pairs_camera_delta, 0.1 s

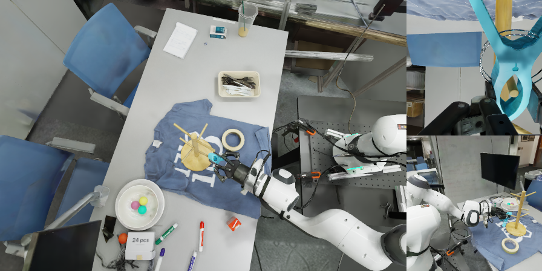R 46 95 900, -78 -41 46, -55 81 -20, 33. Camera 1059, 0 -28 -96

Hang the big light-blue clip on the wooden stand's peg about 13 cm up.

position x=-25 y=-7 z=+19 rotation rx=-0.6 ry=-0.6 rz=-0.1 grip=-33
